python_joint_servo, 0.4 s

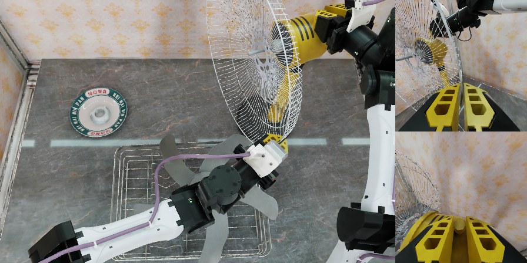R joints -6 112 132 -32 -35 -7, 540 -264 458, 86 49 -16, 50 -87 0, 17. L joints -60 103 80 25 -17 9, 293 -176 343, 69 -72 3, -71 -69 -13, 4. Camera -27 -4 1029, 44 0 -90, 2 -100 1
right.servo_j([-0.110, 1.951, 2.302, -0.557, -0.614, -0.126])
right.gripper.move(0.017)
left.servo_j([-1.050, 1.790, 1.393, 0.440, -0.299, 0.149])
left.gripper.move(0.004)

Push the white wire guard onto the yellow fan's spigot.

right.servo_j([-0.110, 1.962, 2.326, -0.590, -0.614, -0.128])
right.gripper.move(0.000)
left.servo_j([-1.054, 1.798, 1.435, 0.437, -0.306, 0.145])
left.gripper.move(0.000)
